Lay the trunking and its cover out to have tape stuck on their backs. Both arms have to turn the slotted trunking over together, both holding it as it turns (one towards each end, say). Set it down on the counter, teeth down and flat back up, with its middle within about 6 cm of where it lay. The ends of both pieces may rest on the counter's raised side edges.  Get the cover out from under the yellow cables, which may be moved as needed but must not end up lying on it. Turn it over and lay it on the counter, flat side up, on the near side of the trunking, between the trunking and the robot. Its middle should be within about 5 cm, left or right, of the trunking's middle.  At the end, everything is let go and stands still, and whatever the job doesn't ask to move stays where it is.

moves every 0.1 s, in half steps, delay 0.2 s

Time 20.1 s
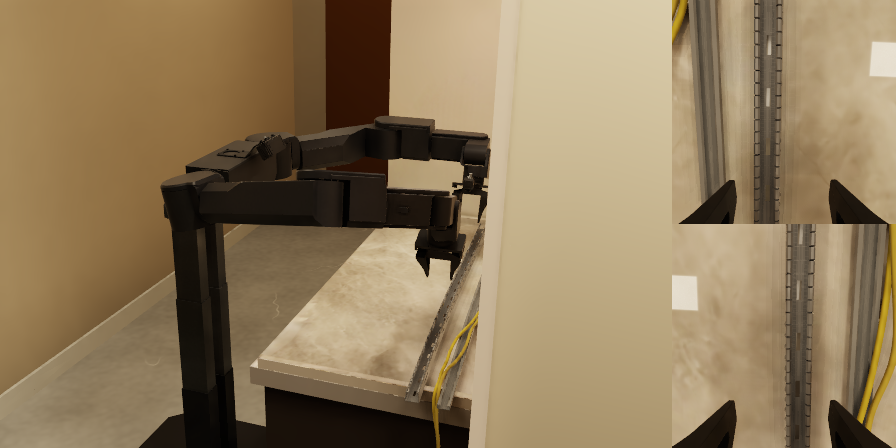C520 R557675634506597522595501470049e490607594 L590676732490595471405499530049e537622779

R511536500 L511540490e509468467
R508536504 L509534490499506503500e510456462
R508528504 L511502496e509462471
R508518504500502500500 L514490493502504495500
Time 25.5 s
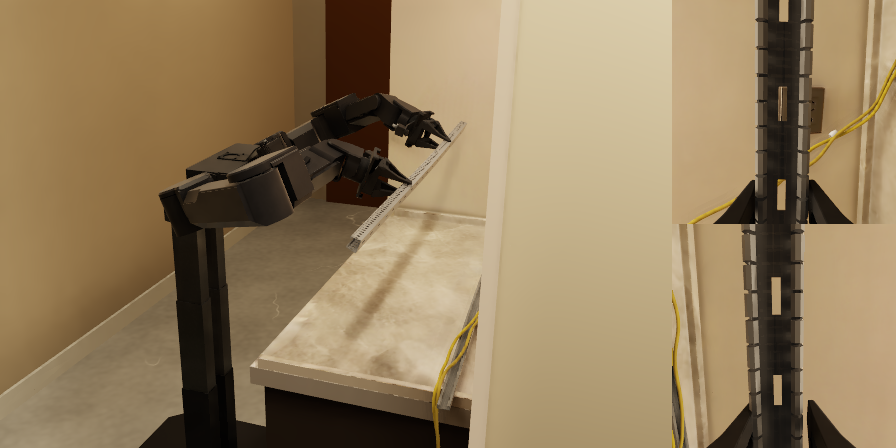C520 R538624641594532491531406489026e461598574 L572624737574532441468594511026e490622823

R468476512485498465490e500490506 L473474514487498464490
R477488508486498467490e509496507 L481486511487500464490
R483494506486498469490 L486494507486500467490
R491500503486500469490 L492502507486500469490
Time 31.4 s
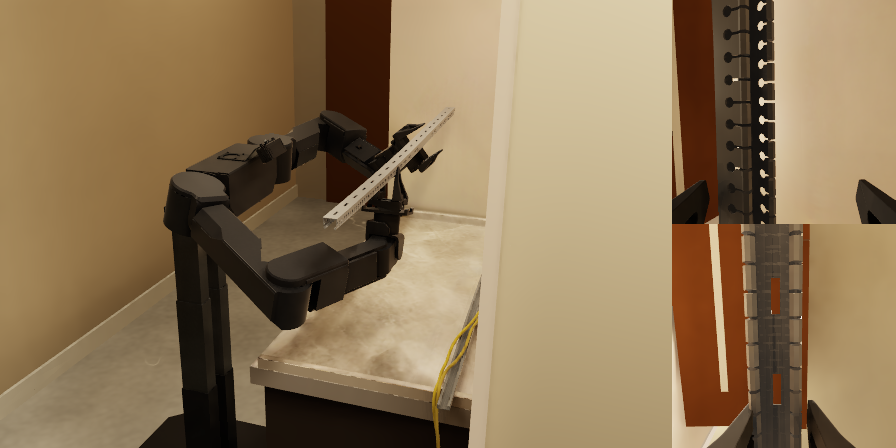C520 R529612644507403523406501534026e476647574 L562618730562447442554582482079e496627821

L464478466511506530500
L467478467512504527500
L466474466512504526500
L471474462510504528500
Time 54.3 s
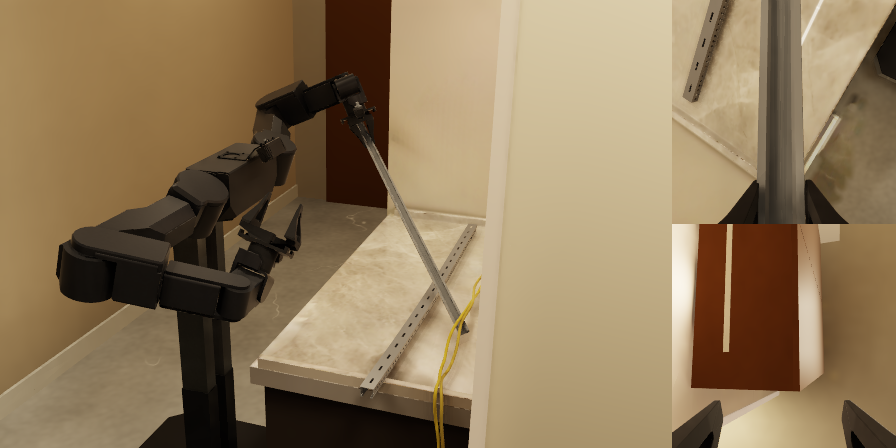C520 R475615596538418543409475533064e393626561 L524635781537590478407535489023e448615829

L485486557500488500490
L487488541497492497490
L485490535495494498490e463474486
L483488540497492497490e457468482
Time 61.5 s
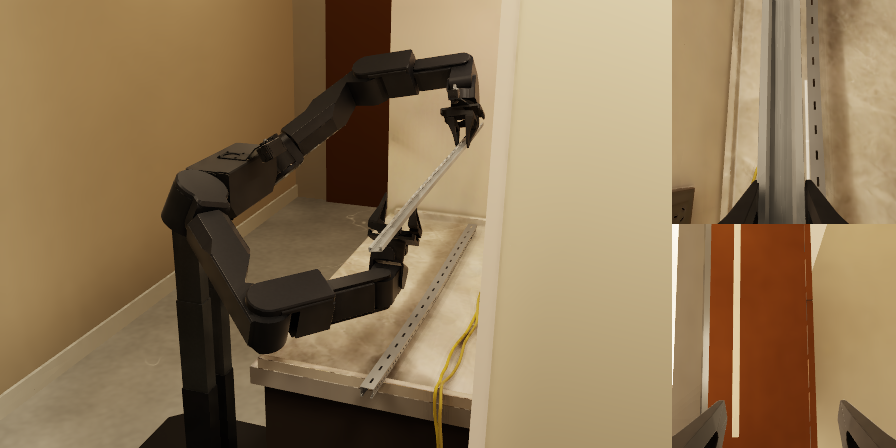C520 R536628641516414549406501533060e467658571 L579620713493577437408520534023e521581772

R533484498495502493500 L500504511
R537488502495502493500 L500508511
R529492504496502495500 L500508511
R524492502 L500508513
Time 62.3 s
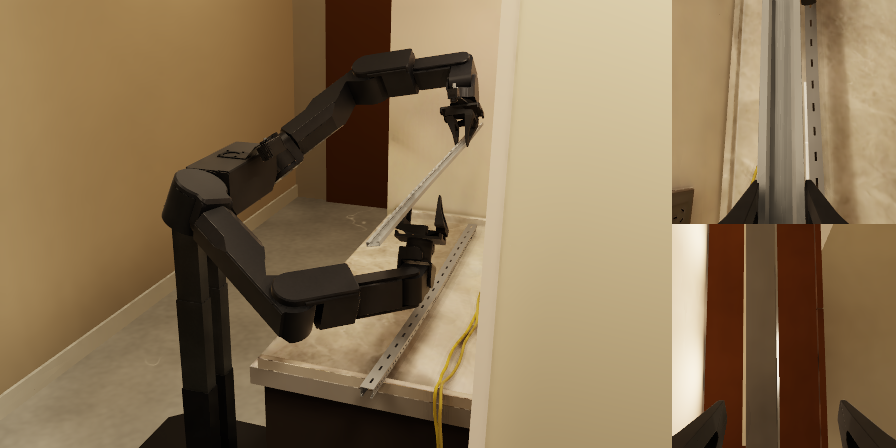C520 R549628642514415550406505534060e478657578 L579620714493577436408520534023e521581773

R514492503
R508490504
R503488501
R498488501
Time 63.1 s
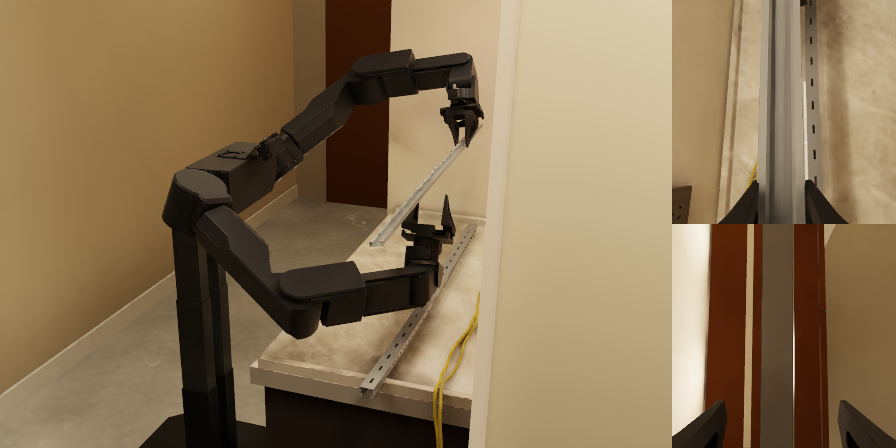C520 R552627642513415550406506535060e481656580 L579620714493577436408519533023e521581773

hold
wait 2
R504478499498498501490
R506456498498498501490
R505440496
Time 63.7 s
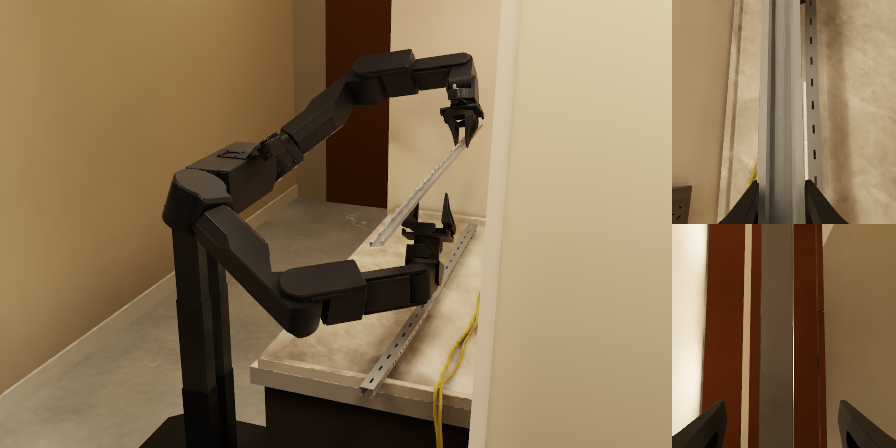C520 R552627642512415551406507534057e481655580 L579620714493577436408519533023e521581773

R501444497498500501500
R496470501498498501460
R494488502499498498460
R494502502501498502465
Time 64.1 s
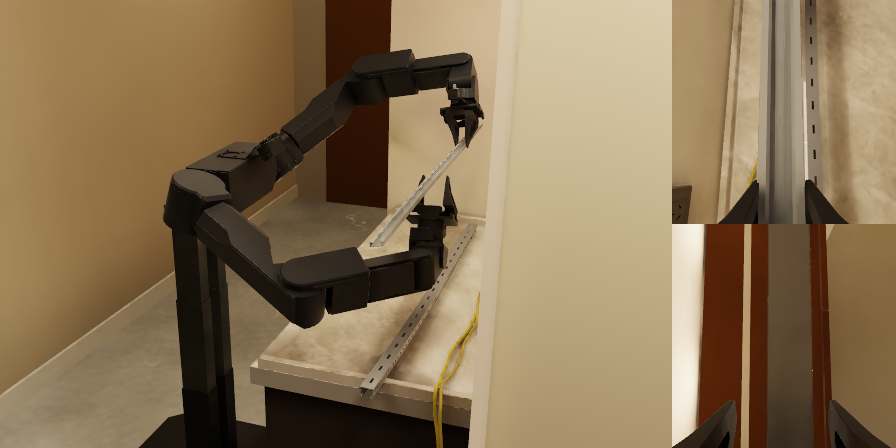C520 R553616642512415552406508534042e482650580 L579620714493577436408519533023e521581773

R496504501501500502477
R496504501501500502477
R496504501501498502477
R497504499 L499498498500500500533
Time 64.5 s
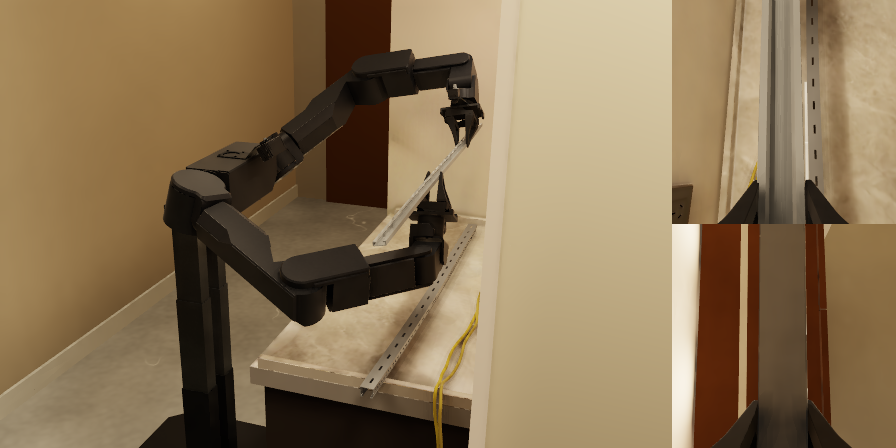C520 R553615642511415552406509533023e482649580 L579620715493577436408519533023e521581773

L499498498500500500533
L499500498500500500529
L501500497500500500508
hold
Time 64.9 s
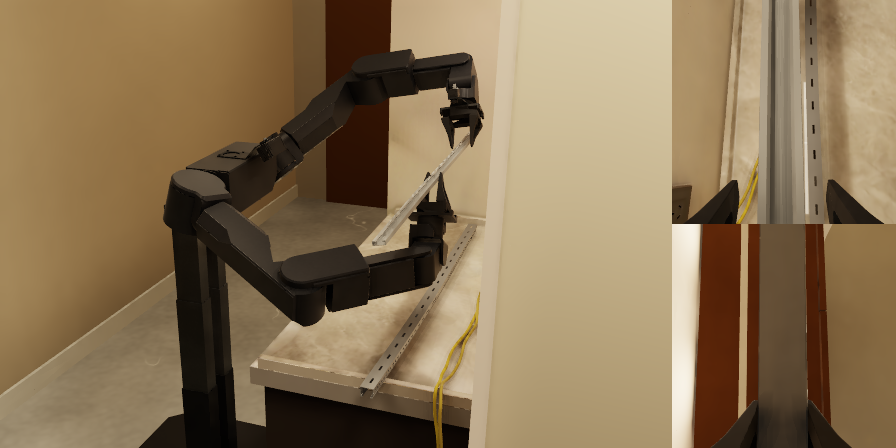C520 R553616642511416553406509534023e482649579 L579620715493577436408519533050e521581773

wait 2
R502518499505500515490
R504540499510500528490
R498558505509498535490
R500552506512498538490
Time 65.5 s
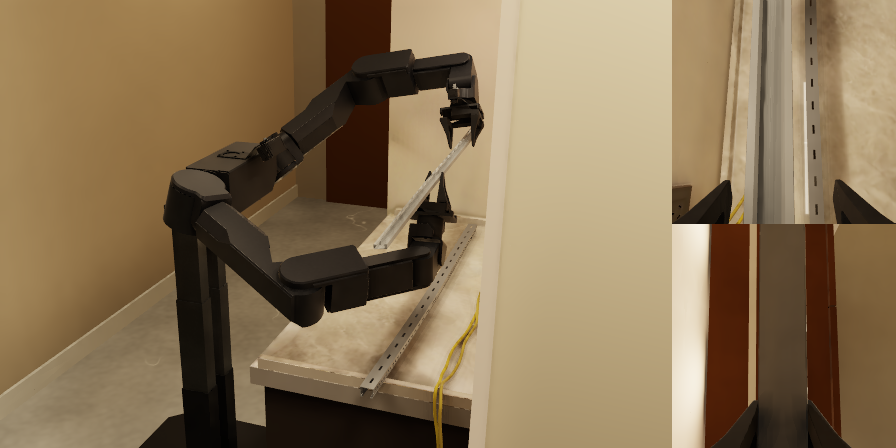C520 R553616641517415549406501534023e481649579 L579620715493577436408519533054e521581773

R496524508511498536490
R496506508513496536490
R495502508512496534490
R495500510510496533490e477500485
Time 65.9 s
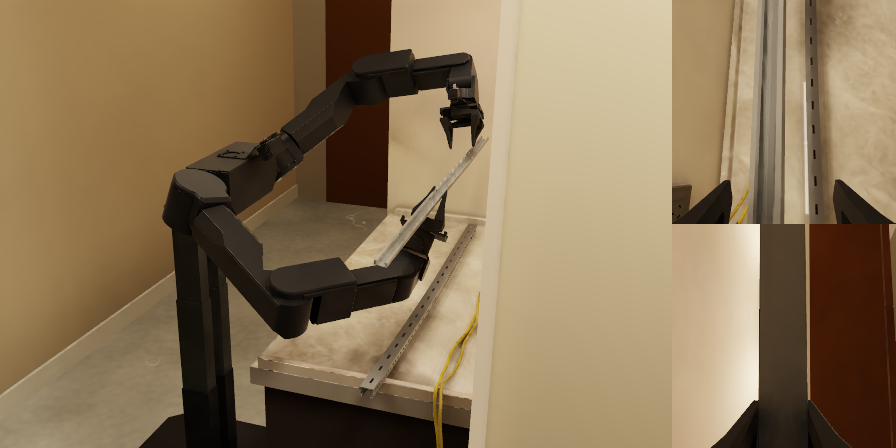C520 R556624640542419541410471534023e476653575 L579620715493577436408519533054e521581773

R495498510510496533490e477498485
R497494503514498533490
R497494503514496533490
R496492506513496531490
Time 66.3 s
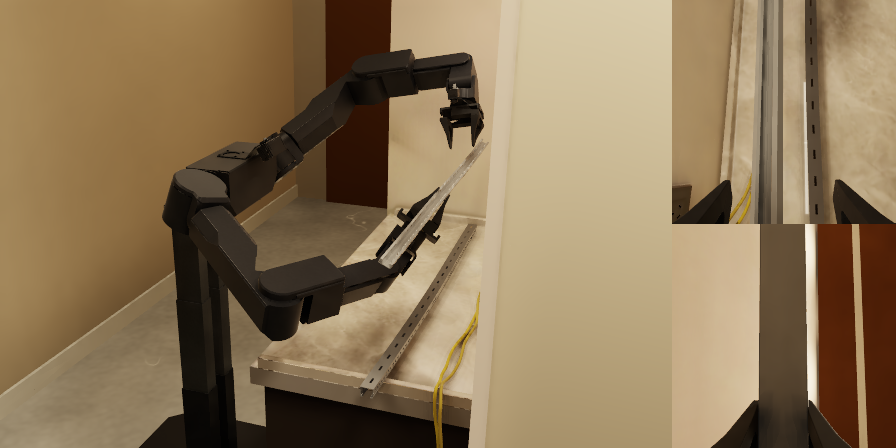C520 R558626640563430534422445530023e472652572 L579620715493577436408519533054e521581773

R496484508511498530490
R496480508511496530490
R495480508511496530490
R496482506511498530490
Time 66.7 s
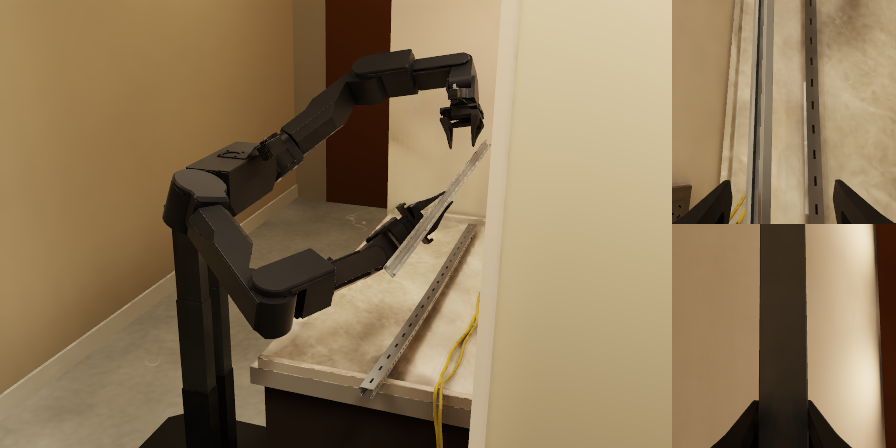C520 R561628639580447527441422523024e469649569 L579620715493577436408519533054e521581773

R493476505512498528490
R495474504512498528490
R494476502510500528490
R494474502510500528490
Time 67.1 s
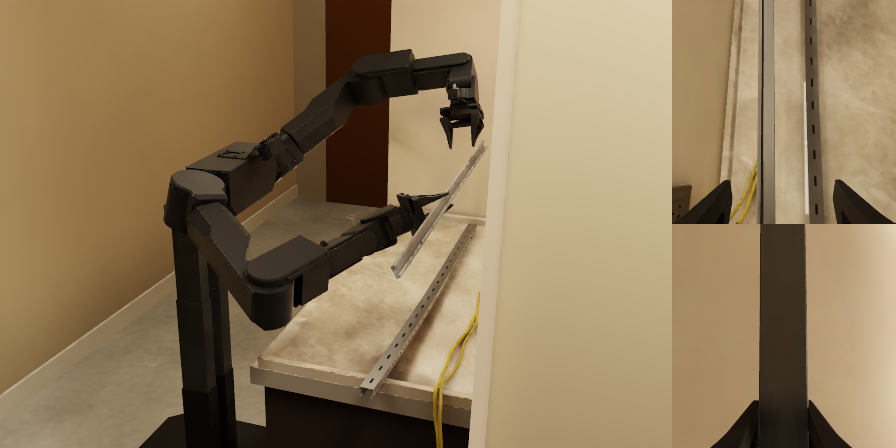C520 R562630639592469524465407514024e467643568 L579620715493577436408519533054e521581773

R494474502512500528490e497476499
R496474501512500528490e500476500
R495476504513500529490
R495472504510500528490
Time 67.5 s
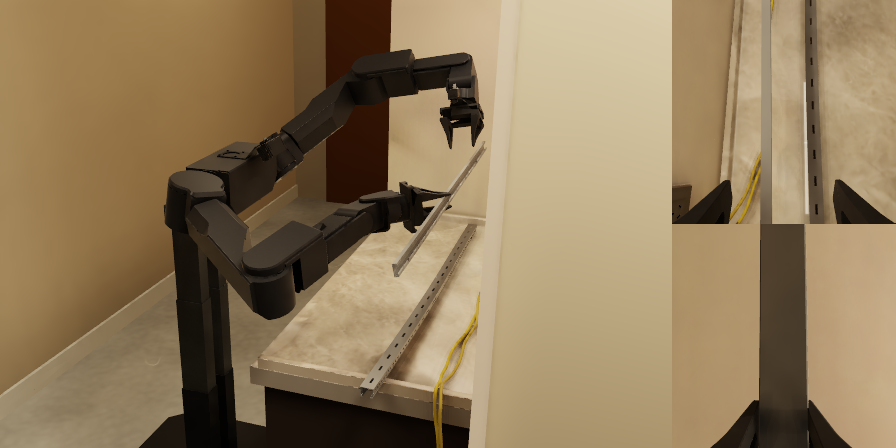C520 R562630639597492521491401505024e466637567 L579620715493577436408519533054e521581773

R497470503512500528490
R501476502512502528490
R504482499511504530490
R503486497511504530490
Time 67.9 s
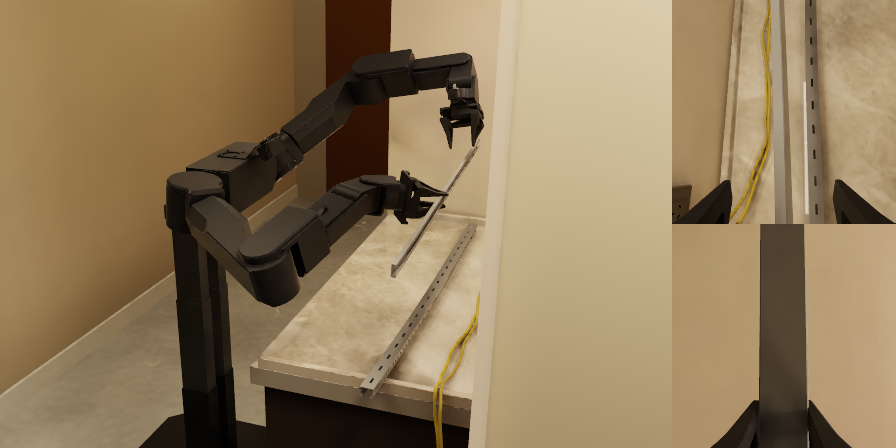C520 R559631640596516522518402496024e466631567 L579620715493577436408519533054e521581773

R505492496513504529490e512482509
R503502497513504531490e514488510
R504512501513504531490
R502514499512504532490
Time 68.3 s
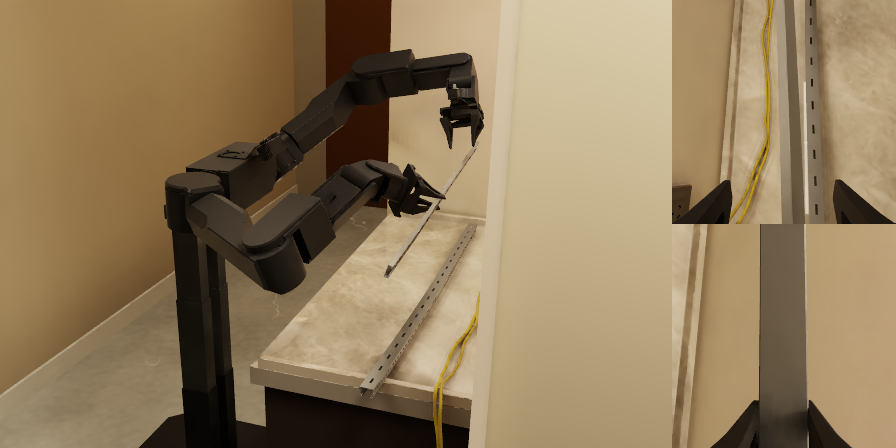C520 R557633640589539524543410488024e467627568 L579620715493577436408519533054e521581773

R498520505512502532490
R493528509512504534490
R485540518511504536490
R484542525510502535490
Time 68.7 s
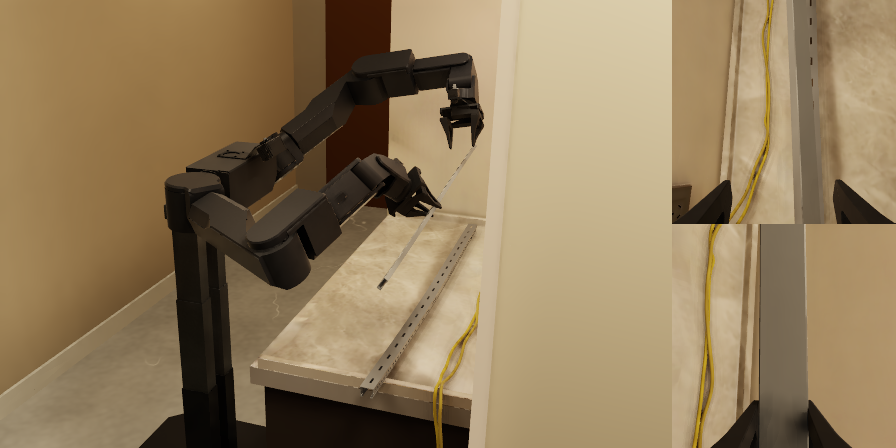C520 R554639642576558528564426479024e469625569 L579620715493577436408519533054e521581773

R479544531512502534490
R476550532512502534490
R472554534511500536490
R468562539512500538490 Le496490495
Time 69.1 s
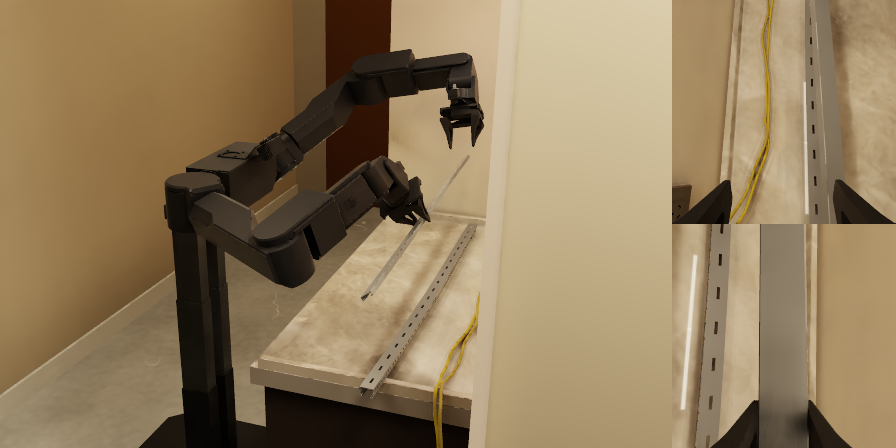C520 R548647647560573533580447473024e472626571 L579620715493577436408519533054e521581773

R470558541511500536490e524530515 Le496490495
R469558539511500536490 L499494503
R477564536512500534490 L497490497
R481568528512500532490 L497492499
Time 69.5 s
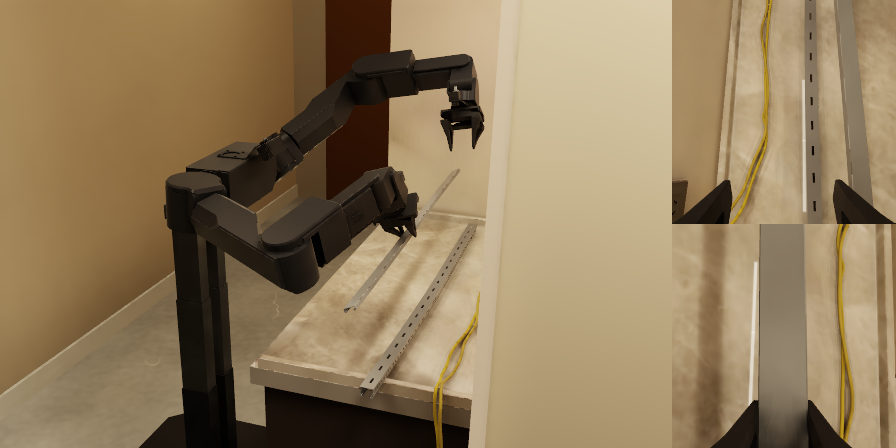C520 R541658654539583540591473468023e475629573 L579622716493577436407518533054e521581773

R488558519510502526490 L497492499
R496560512504502518490e512520509
R498566511504502511490e509524507
R496580512502502512490
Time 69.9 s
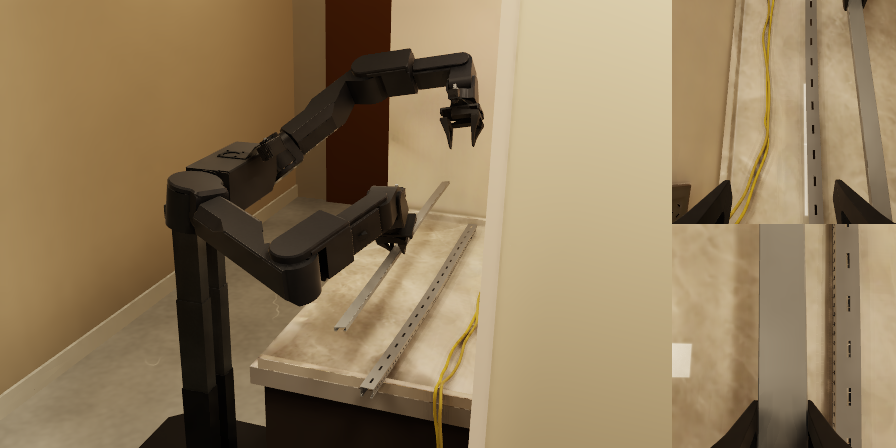C520 R536670659522586546594493468024e478636575 L579620715493576435407519532054e521581773

R496584508501500508490
R502572506
R505560502
R507538502
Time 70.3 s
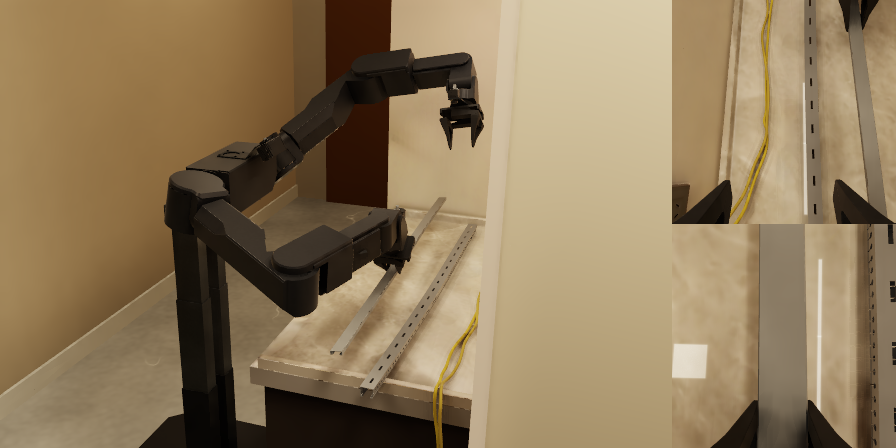C520 R534684661517586548595500468024e479642576 L579621715493576436407519533054e521580773

R507532502
R509530501
R504534501
R504530501
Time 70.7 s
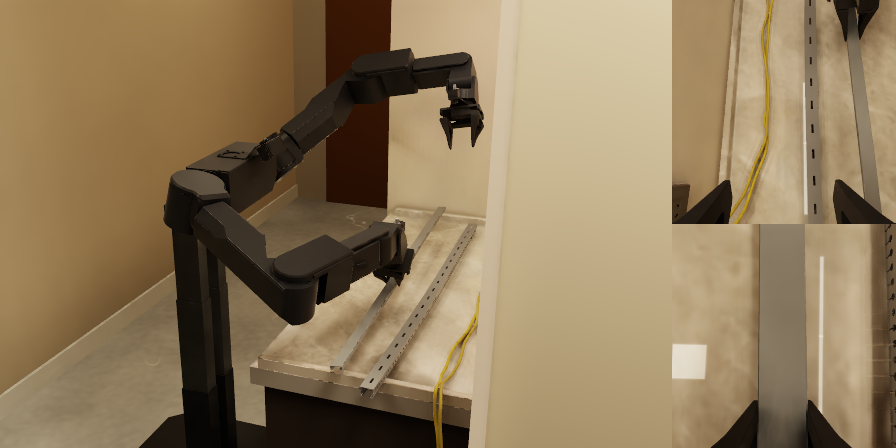C520 R534691661517586548595500467023e479646576 L579621715493576436407519533054e521580773

R507520502
R507518502e502518506
R507520502
R505520502
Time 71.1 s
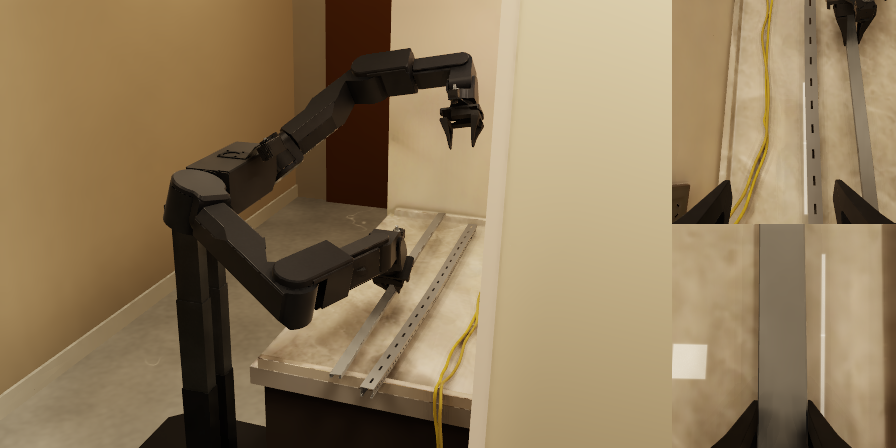C520 R534695661516586548595500467023e479648576 L579621715493576436407519533054e521580773

R511516500
R511512500
R509510501
R507506502
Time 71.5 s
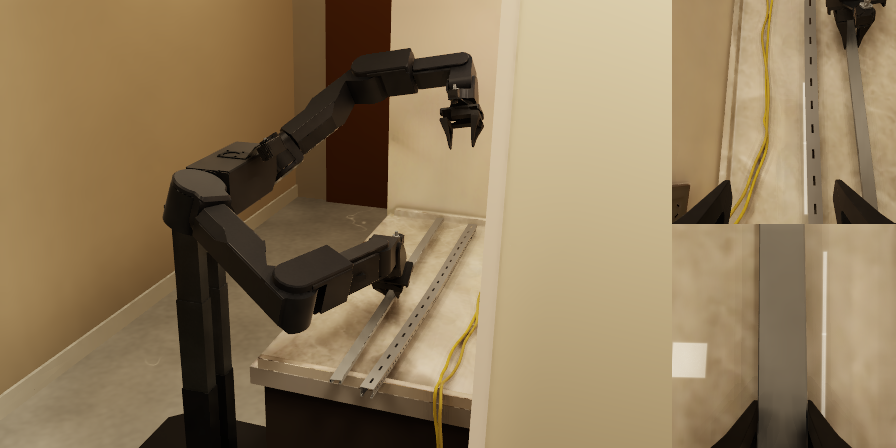C520 R534698661516586548595501468023e478650577 L579621715493576436407519533054e521580773

R507504502
R507504502
R505502502
R504500501
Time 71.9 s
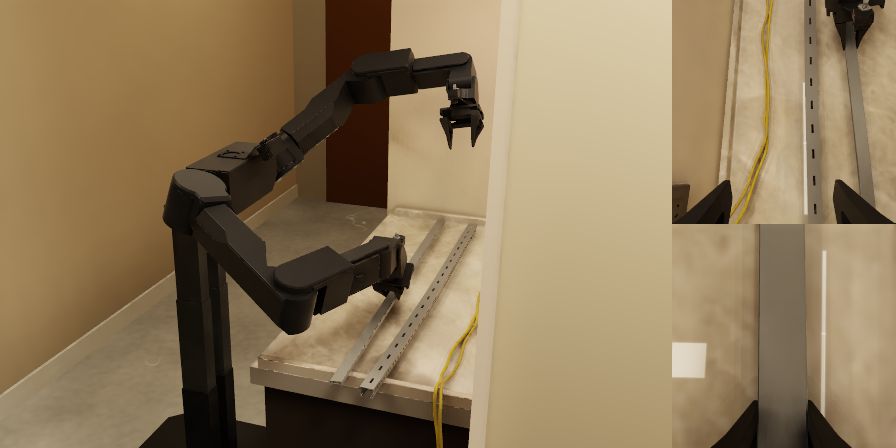C520 R534699661516586548595500467023e479651577 L579621715493576436407519533054e521580773

hold
hold
R500498500499500498527
R500498500499500498527
R499498503500500500524
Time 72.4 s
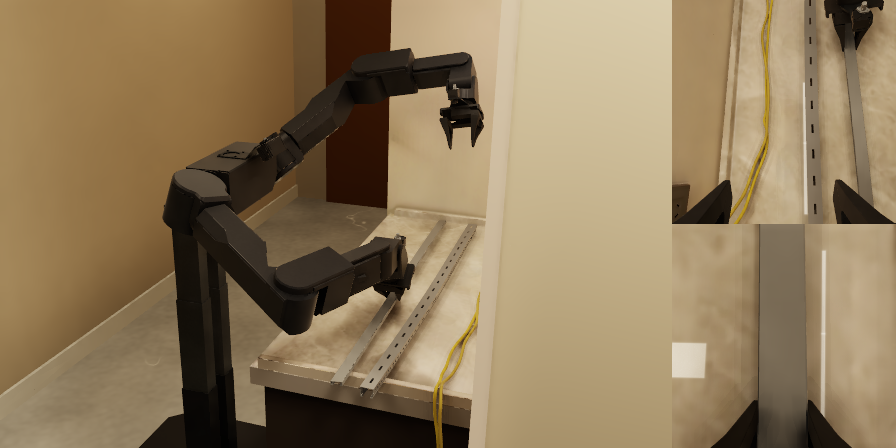C520 R535700661516586547594500467024e479651577 L579621715493576436407519533054e521580773

R498498501500500500506
R496498501
hold
hold
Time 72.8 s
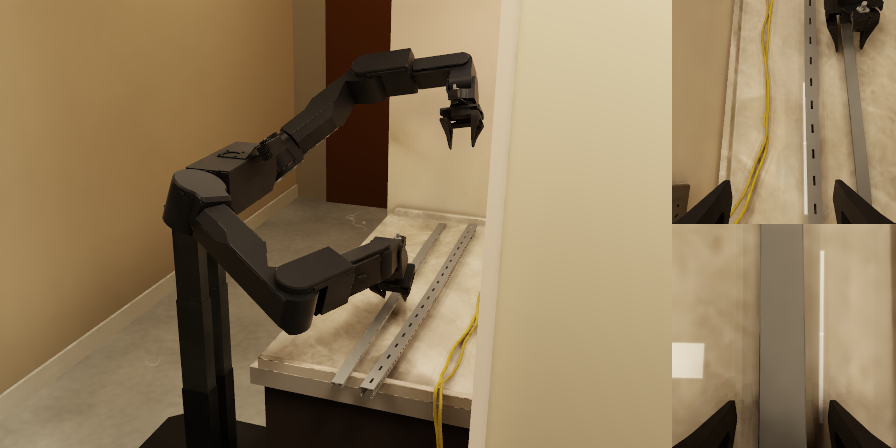C520 R535700661517586547594500467049e479651577 L579621715493576436407519533054e521580773

R495464491
R492428484
R489402476
R491394465500500494500
R477406461
R471412462
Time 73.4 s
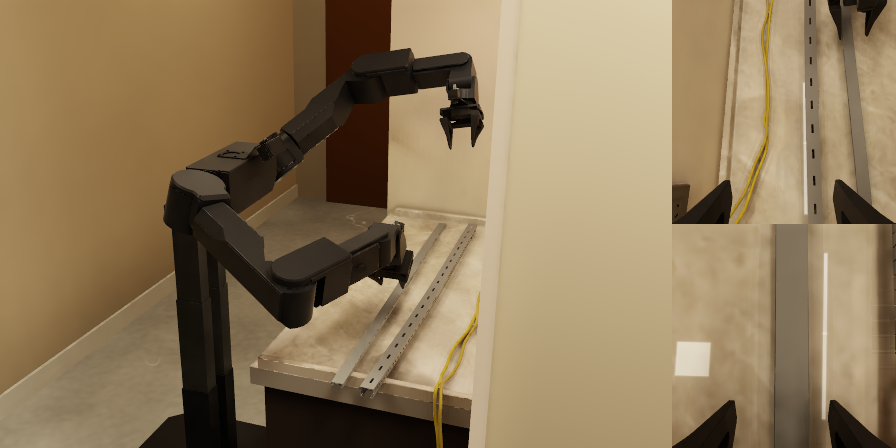C520 R533688659515586548595501468049e477646575 L579621715493576436407519533054e521580773

R466412459
R466412459
R478444474
R492476490
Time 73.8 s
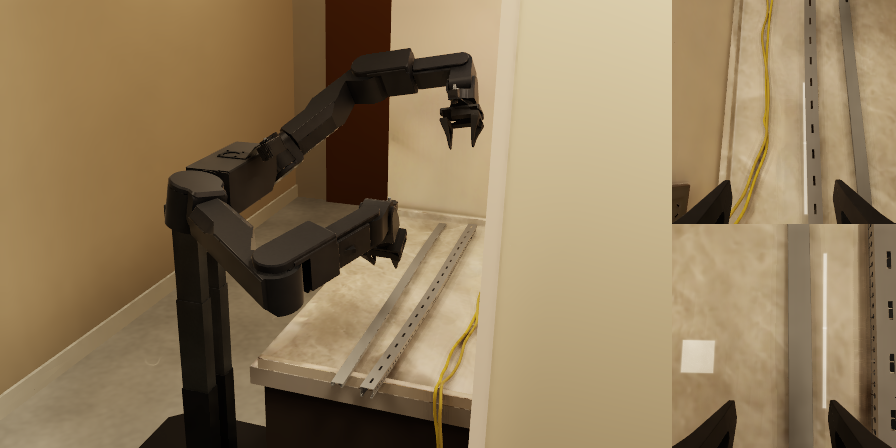C520 R527672651515586548594502467049e470637569 L579621715493576436407519533054e521580773

R496494499
R496496499
R496496499
R498496501
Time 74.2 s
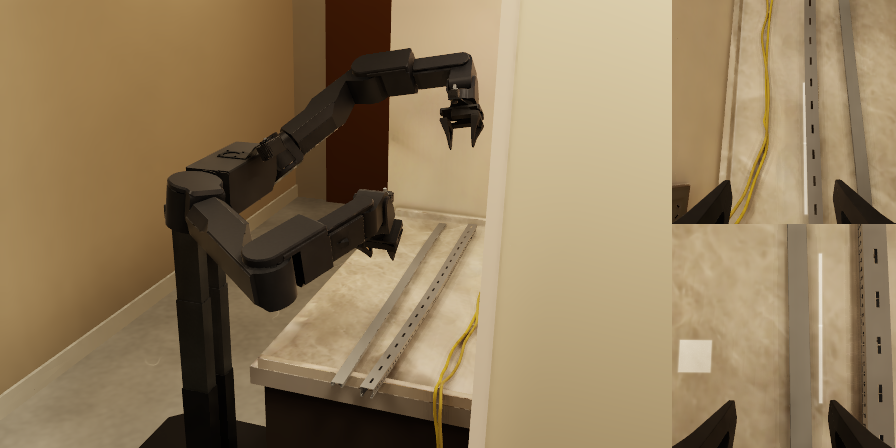C520 R526668648517586548594500466049e466634567 L579621715493576436407519533054e521580773

R498496501
R500494500
R500496500
hold
hold
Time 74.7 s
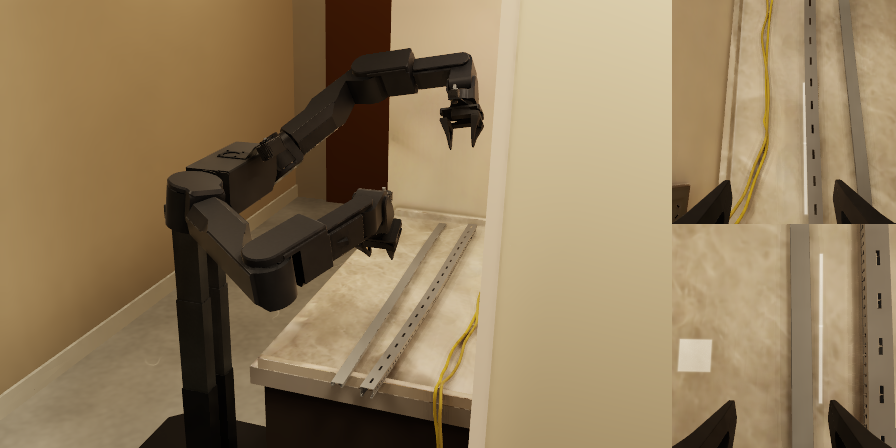C520 R525667649517586548594500467049e466634567 L579621715493576436407519533054e521580773

hold
hold
hold
hold
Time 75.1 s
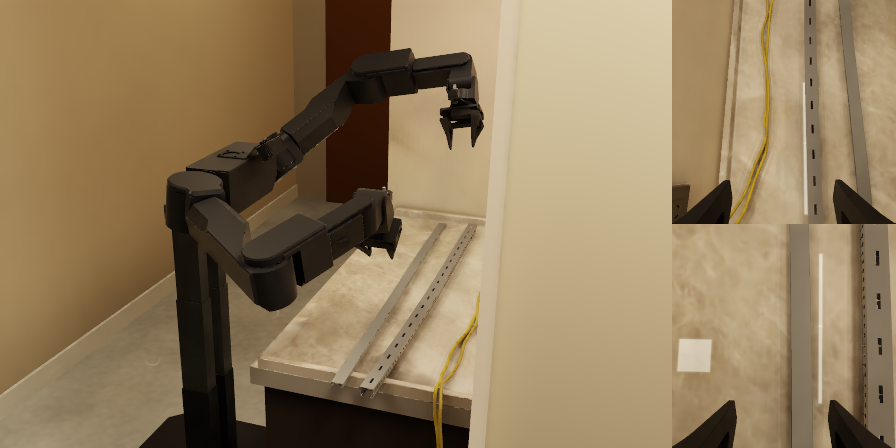C520 R525667649517586548594500467049e466634567 L579621715493576436407519533054e521580773

hold
hold
hold
hold
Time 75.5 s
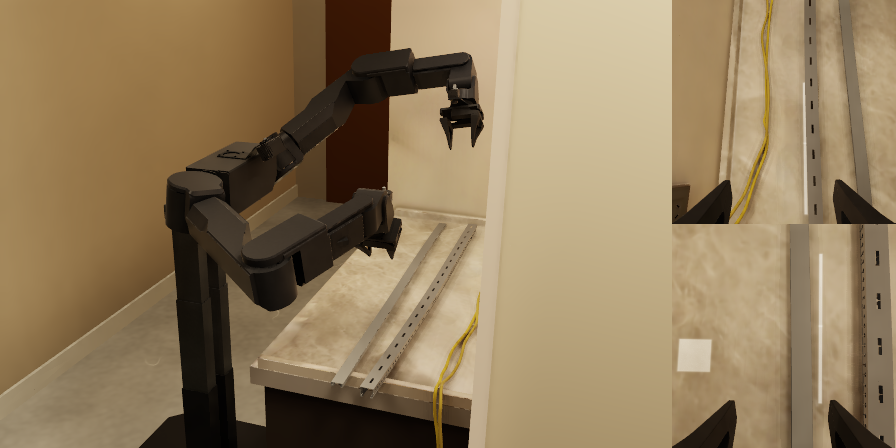C520 R525667649517586548594500467049e466634567 L579621715493576436407519533054e521580773

hold
hold
hold
hold
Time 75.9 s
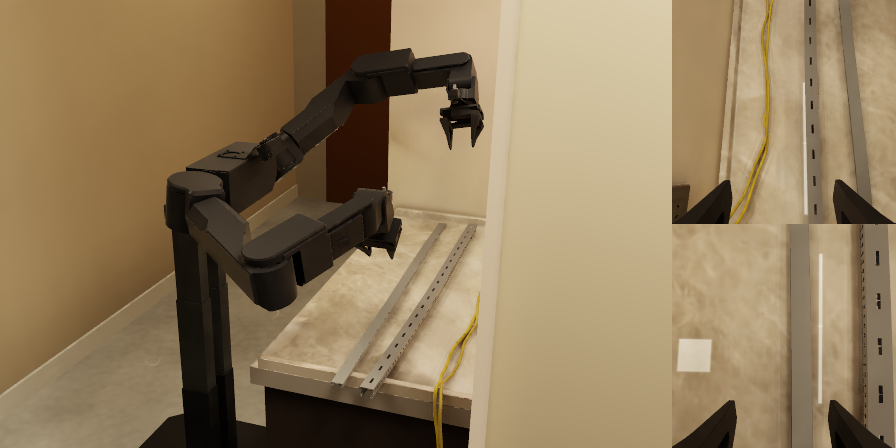C520 R525667649517586548594500467049e466634567 L579621715493576436407519533054e521580773

done
